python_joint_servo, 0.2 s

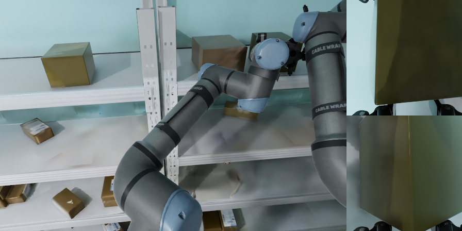R joints -97 -107 -39 -87 108 -99, 667 -434 417, 61 23 -75, 77 5 64, 48. L joints -132 -126 -33 -42 117 74, 650 -291 416, 92 -21 -32, -33 -3 -94, 47. Camera -181 -5 696, 83 4 -55, 3 -100 -2
right.servo_j([-1.698, -1.860, -0.678, -1.519, 1.884, -1.734])
right.gripper.move(0.048)
left.servo_j([-2.301, -2.205, -0.570, -0.729, 2.048, 1.293])
left.gripper.move(0.047)

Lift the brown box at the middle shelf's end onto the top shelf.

right.servo_j([-1.705, -1.866, -0.662, -1.527, 1.891, -1.741])
right.gripper.move(0.047)
left.servo_j([-2.299, -2.195, -0.580, -0.727, 2.042, 1.295])
left.gripper.move(0.046)
